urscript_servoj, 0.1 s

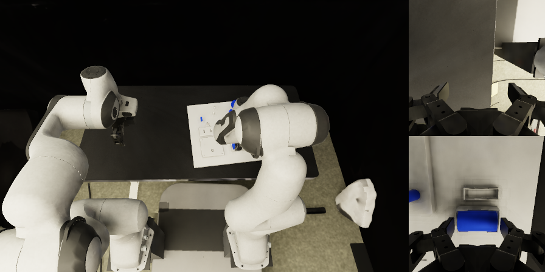R joints 5 9 -1 -153 1 162 41, 415 -228 43, 0 0 -100, -99 -10 0, 67. L joints -1 -40 1 -154 1 112 44, 324 250 297, -4 1 -100, -100 0 4, 85. Camera -182 -46 1140, 50 -2 -86, -3 -100 1
servoj([0.0848, 0.1573, -0.0259, -2.6691, 0.0164, 2.8249, 0.7240]) # right
rq_move(55) # right
servoj([-0.0093, -0.6925, 0.0090, -2.6807, 0.0112, 1.9486, 0.7749]) # left
rq_move(0) # left

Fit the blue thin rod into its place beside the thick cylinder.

servoj([0.0854, 0.1331, -0.0276, -2.6719, 0.0135, 2.8036, 0.7267]) # right
